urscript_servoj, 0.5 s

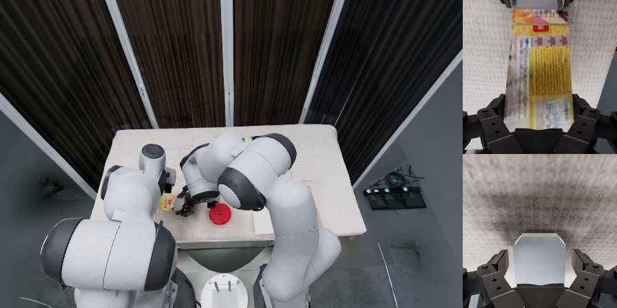R joints 33 25 12 -135 113 151 -21, 332 166 22, 0 70 -71, -100 0 0, 72. L joints 35 -24 -44 -167 -2 146 41, 331 270 127, -1 27 -96, -100 1 1, 68. Camera -159 -43 1137, 56 -3 -83, -5 -100 0
servoj([0.5832, 0.4320, 0.2047, -2.3566, 1.9729, 2.6378, -0.3595]) # right
rq_move(40) # right
servoj([0.6033, -0.4258, -0.7759, -2.9133, -0.0380, 2.5541, 0.7140]) # left
rq_move(50) # left

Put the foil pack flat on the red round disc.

servoj([0.5780, 0.4302, 0.2064, -2.3623, 1.9911, 2.6295, -0.3759]) # right
rq_move(229) # right
servoj([0.6033, -0.4258, -0.7755, -2.9133, -0.0383, 2.5558, 0.7140]) # left
rq_move(169) # left
